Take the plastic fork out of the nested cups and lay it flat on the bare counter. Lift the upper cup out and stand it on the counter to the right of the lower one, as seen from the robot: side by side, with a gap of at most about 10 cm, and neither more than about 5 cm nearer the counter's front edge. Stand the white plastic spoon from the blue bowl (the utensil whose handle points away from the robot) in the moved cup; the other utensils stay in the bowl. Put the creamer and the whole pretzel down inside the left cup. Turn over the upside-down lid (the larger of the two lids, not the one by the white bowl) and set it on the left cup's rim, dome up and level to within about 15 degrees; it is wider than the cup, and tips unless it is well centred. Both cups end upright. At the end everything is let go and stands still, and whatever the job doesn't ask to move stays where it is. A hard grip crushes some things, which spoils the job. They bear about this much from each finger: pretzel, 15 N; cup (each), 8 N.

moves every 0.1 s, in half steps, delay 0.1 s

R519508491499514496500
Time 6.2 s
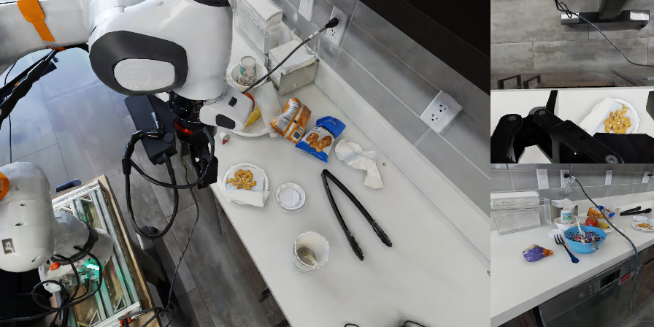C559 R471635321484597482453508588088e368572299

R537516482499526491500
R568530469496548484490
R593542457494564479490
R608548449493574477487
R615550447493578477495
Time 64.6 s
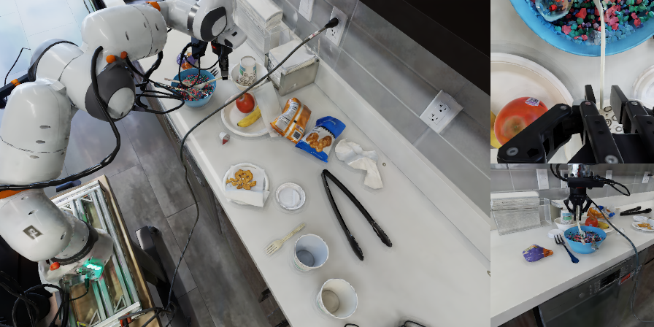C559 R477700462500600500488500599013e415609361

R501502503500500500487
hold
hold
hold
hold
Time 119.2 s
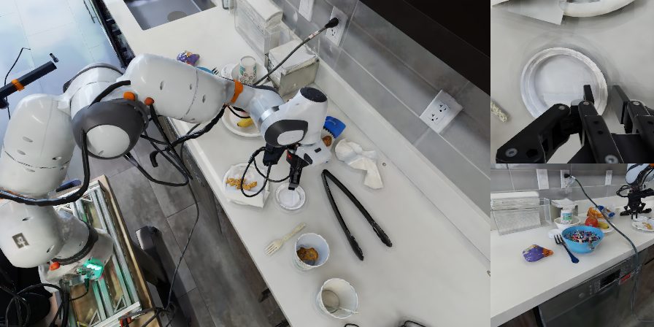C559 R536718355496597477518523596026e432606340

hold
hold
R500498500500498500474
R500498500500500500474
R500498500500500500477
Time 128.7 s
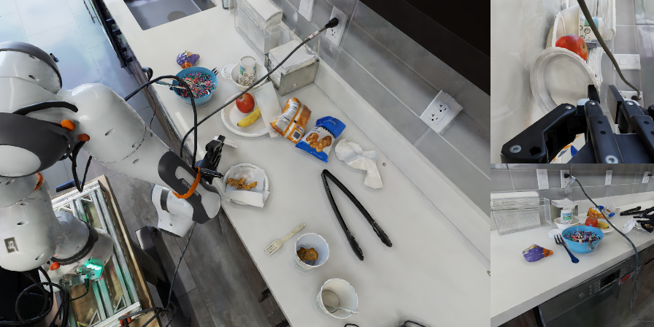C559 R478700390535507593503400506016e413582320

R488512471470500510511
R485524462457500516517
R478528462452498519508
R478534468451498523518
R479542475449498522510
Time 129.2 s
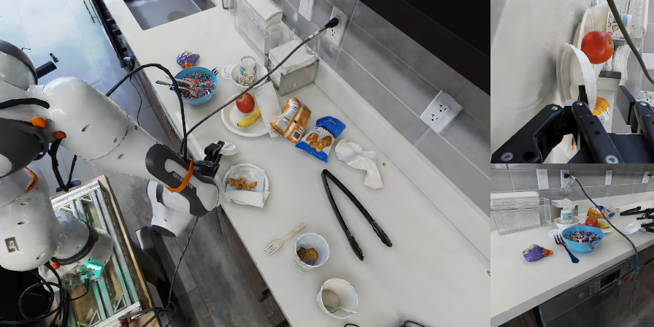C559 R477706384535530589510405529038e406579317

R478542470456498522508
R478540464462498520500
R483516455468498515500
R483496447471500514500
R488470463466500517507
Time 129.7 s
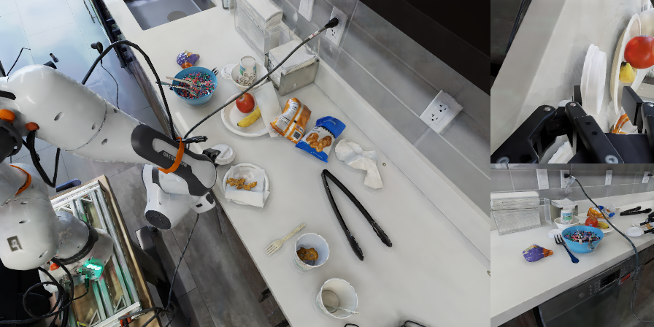C559 R473713377530553579518416550046e397575314

R491450481459500519507
R499446504453498517505
R507450519449496516500
R515464526448496513506
R521480527448496513506
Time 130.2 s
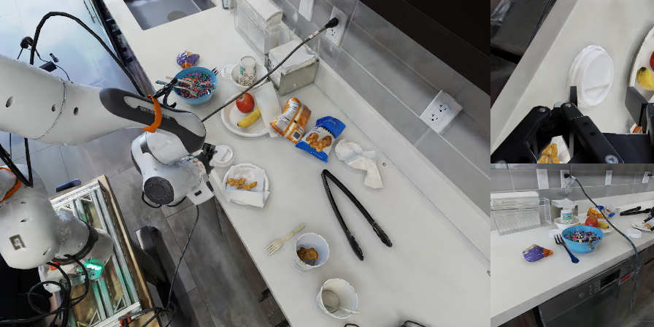C559 R470706375519576562523436573052e387573311

R525492529448498511514
R529500530448498511507
R528502532453498509513
R530506526462500507507
R534510525462500507507
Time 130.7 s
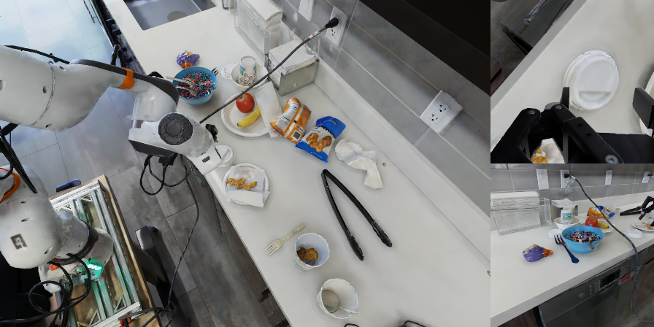C559 R471704379511593536521462590071e385573312

R530512520474502509500
R531512522472500510507
R528512523472500510507
R530510526470498510506
R529508528470498510507
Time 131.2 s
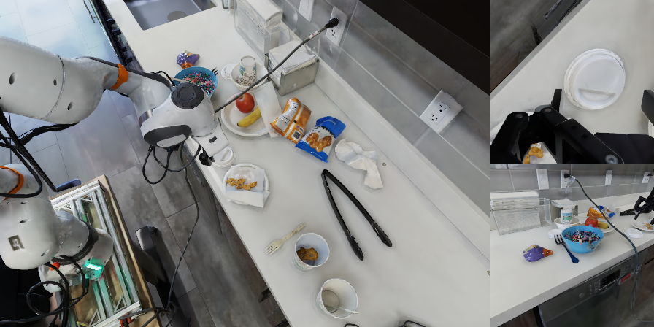C559 R472704381506598519519480596081e389574315

R529508528468498509508
R531508528468500509508
R530510526473500506500
R528510523482502505500
R523512520491502503500
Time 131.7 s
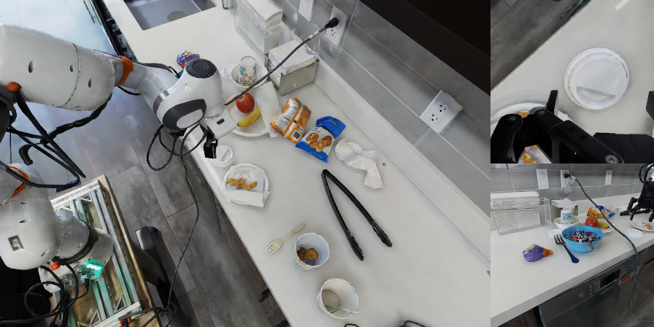C559 R474704384500600503517497599088e394575319

R521510515493504502500
R517508512496504501500
R515506511
R514504510
R510504507
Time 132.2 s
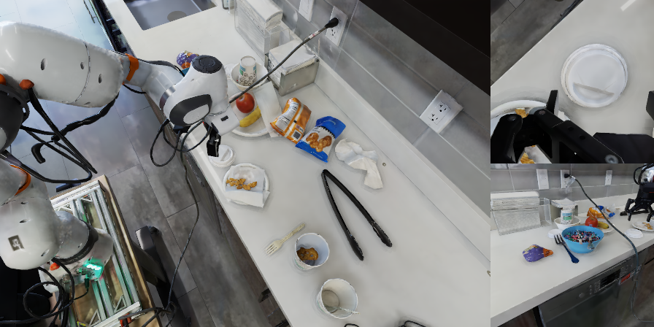C559 R475705385500600501518499598088e397576321

R505502504
hold
hold
hold
hold
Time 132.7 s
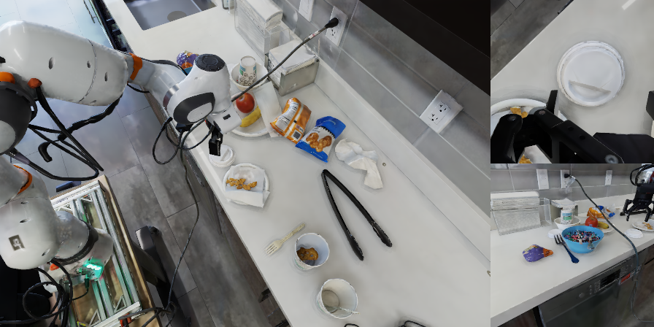C559 R476706386499600500519500598088e398577322

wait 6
R497522497
R497542497
R499556496
R504550501
R507550504
R508546507
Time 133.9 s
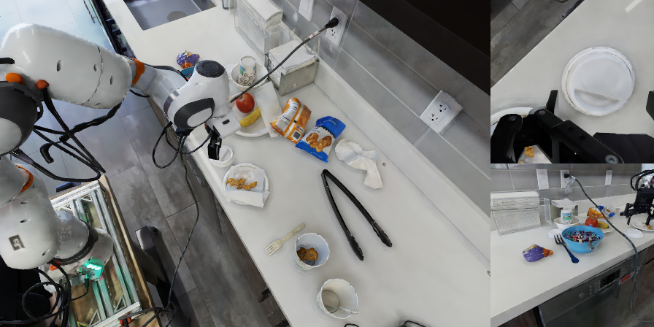C559 R475711384498600499519501598088e400578323

R510544507
R508542507
R508538507
R508536507
R508534507
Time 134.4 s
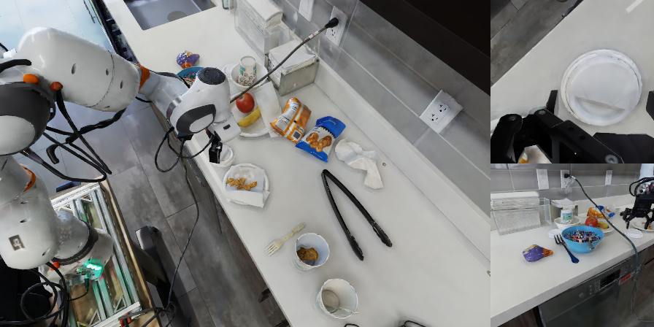C559 R475716384498600499518501598088e403579325

R508534507
R508528507
R508522509
R508518509
R508514509
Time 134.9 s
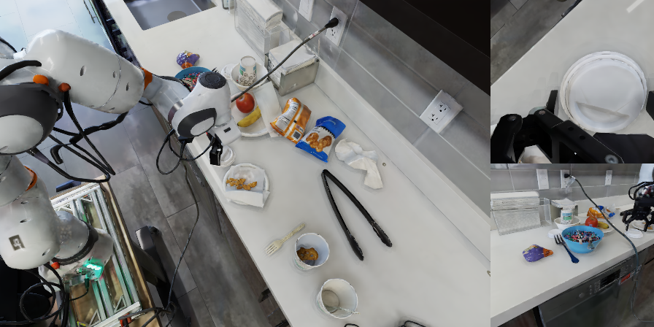C559 R475719384498600499518501598088e405580326

R508514507
R508512507
R505512504
R503510503
R501506503
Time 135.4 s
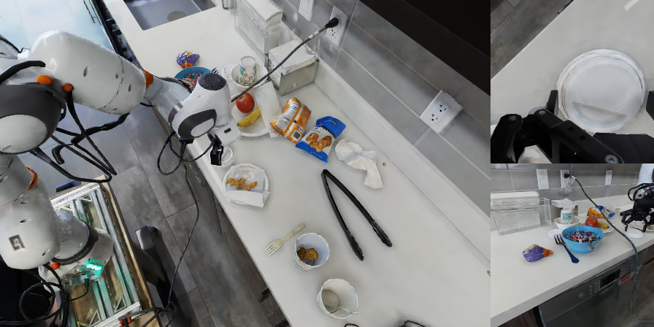C559 R476720385499600500519500598088e405581327

hold
hold
hold
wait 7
R500496500500500500480
R500496500500500500480
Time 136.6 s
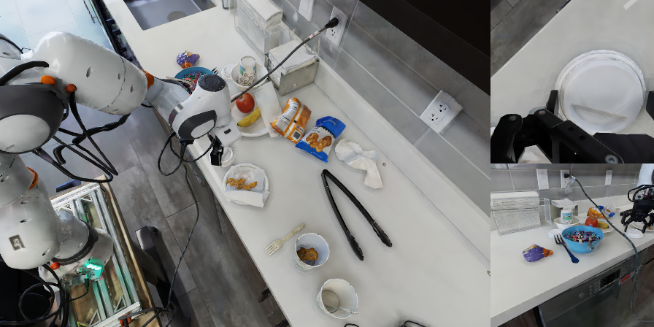C559 R476721385500600500519500598085e406581327

R500496500500500500483
R499500497500500500489
R497504497497500501490
R497504497497500501490
R497504497497500501490
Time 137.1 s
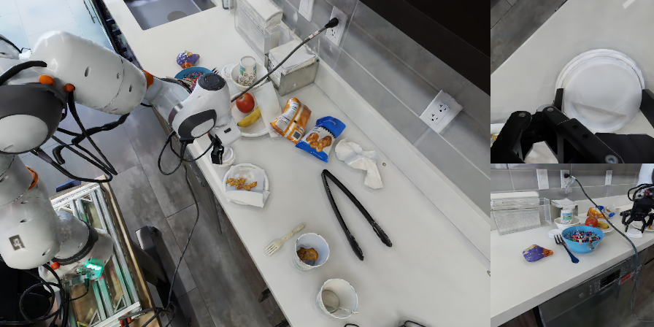C559 R477720386500600500519499598078e405581327

R497504497
R497504497
R497504497
R497504497
R497504497
R497504497
R497502497
R499502497
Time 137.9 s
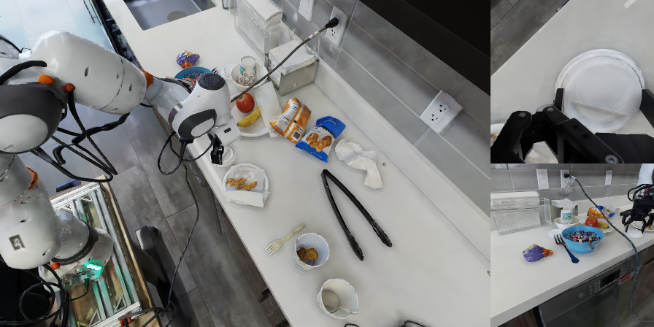C559 R476720385500600500519500598078e405581327

R498502499
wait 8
R500494500
R500486500
R500476500
R500468500
R501468503
R503470503
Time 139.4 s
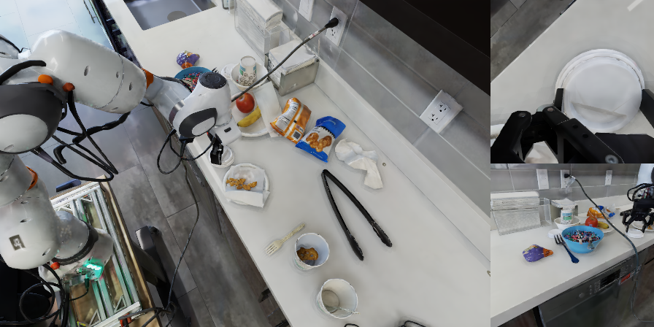C559 R475720384498600498519503598078e405581327

R506470506506500495490
R506470506506500495490
R506470506506500495490
R506470506506500495490
R506472506506500495490
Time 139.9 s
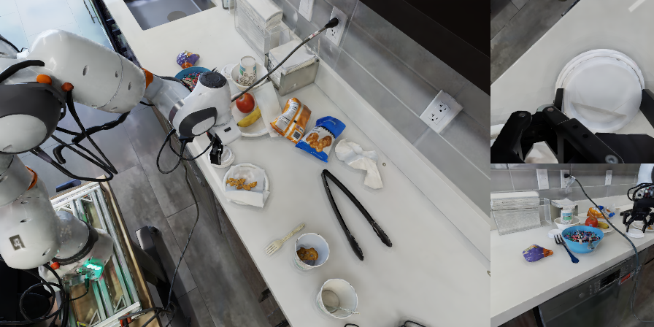C559 R476719385499600498519502598077e405580326

R503480503
R499490502
R496498499
R496504499
R498506499
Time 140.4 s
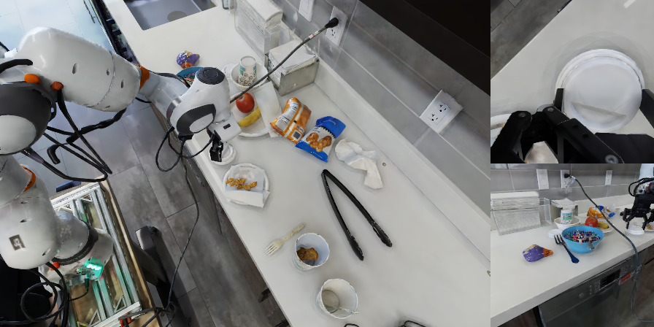C559 R476715385500600500519500598077e403579325

R502504501
R503502503
R505502504
R505502504
R505502504
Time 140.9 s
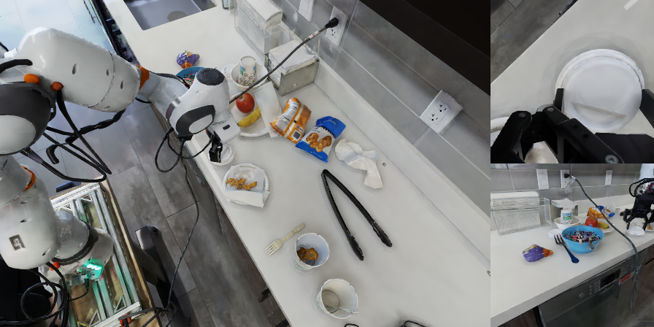C559 R476716385499600500519500598077e403579325

R505502504
R504502501
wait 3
R506478495
R509452490
R523420474
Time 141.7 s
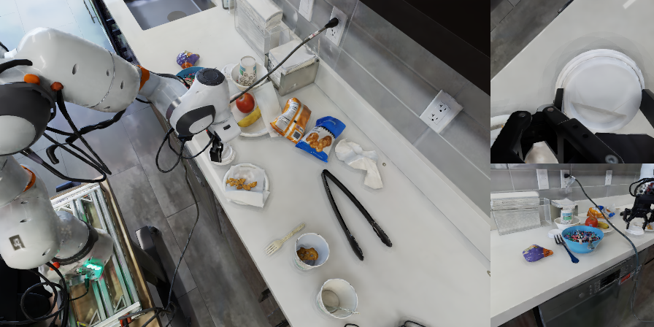C559 R477715385500600501519499598077e402579324

R532392458497498501490
R552390426497496503490
R567398404497494503490
R579414386497492503490
R585426382497492503490
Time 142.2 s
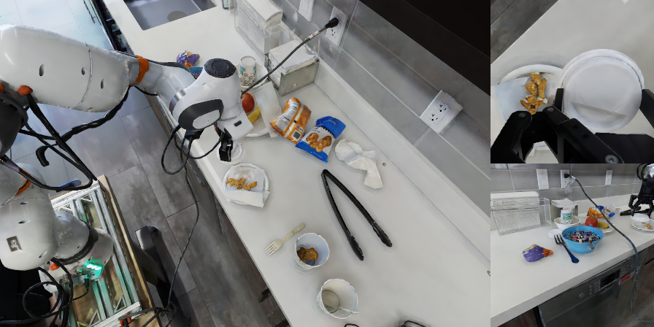C559 R489698373502600501516498599077e398576318

R585432382496490505490
R585434386496490505490
R587434389498490506490
R588436391498492506490
R593444388498492506490
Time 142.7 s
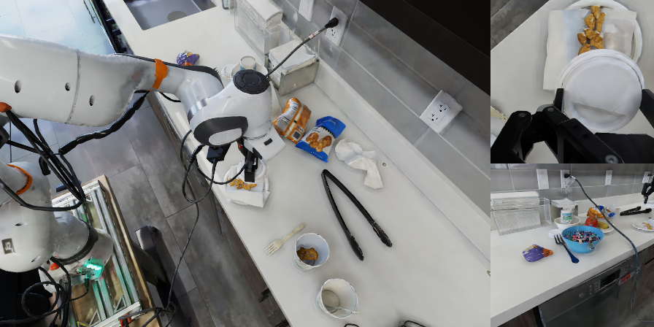C559 R506686349503600501510498599077e399576313

R597452388498492506490
R600466386496492507490
R602474385496492507490
R605486384496492507490
R605494382498492508490
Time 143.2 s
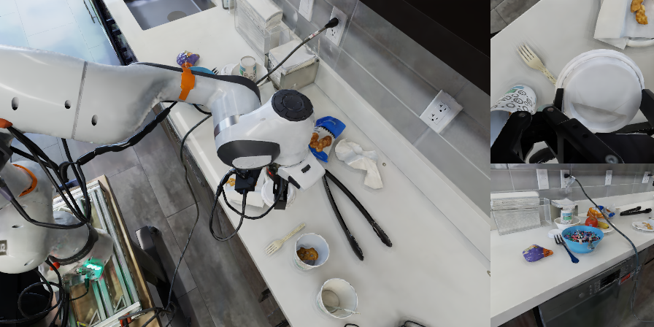C559 R523678326503600501505499600077e407579311

R602500387498492508490
R596502393498494508490
R577502421498494508490
R559502445498496508490
R537500474498498506490
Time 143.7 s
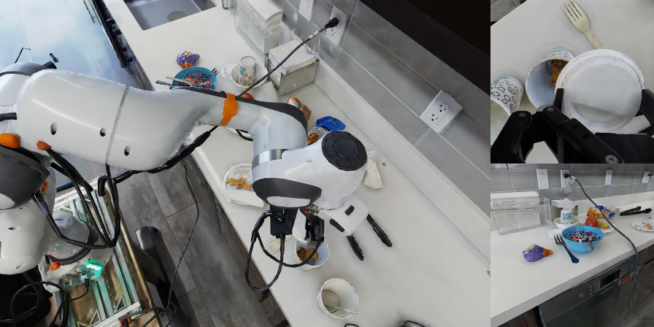C559 R538678307502600501502499600077e418584309

R519498491498498506490
R508496500498500506490
R502496501498500506490
R499496502498500506490
R497496501498500506490
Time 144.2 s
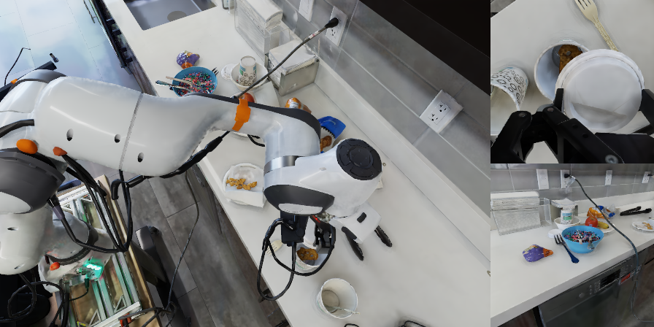C559 R541678305502600501501499600077e422587309

R500498500
hold
hold
hold
hold
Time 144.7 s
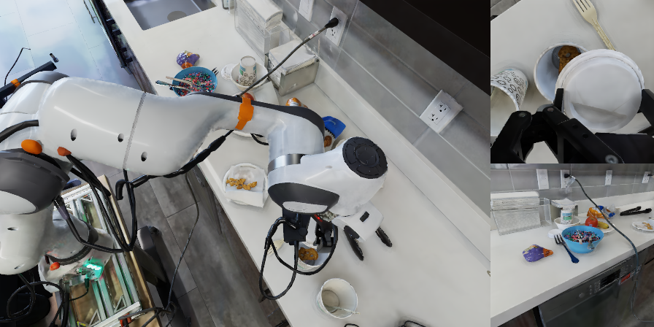C559 R541678306500600501501499600077e423587309

hold
hold
hold
hold
hold
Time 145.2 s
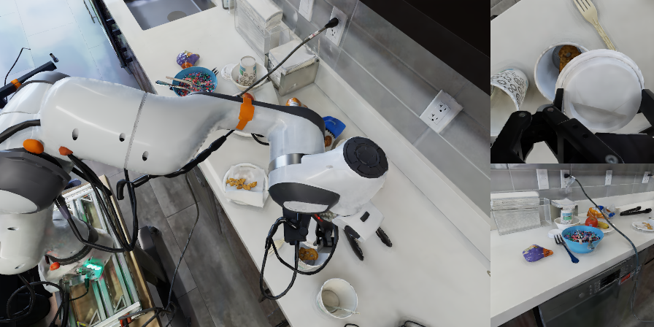C559 R541678306500600501501499600077e424588309

R499516477
R498532460
R499542448
R501540456
R504542468
R506540481
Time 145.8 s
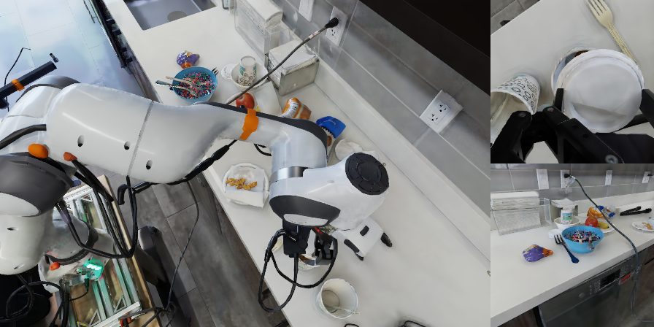C559 R540683298497600499502501600077e425589309

R505540489502498494490
R506538494502498494490
R506528495502498494490
R506524495504498495490
R505522497504498495490
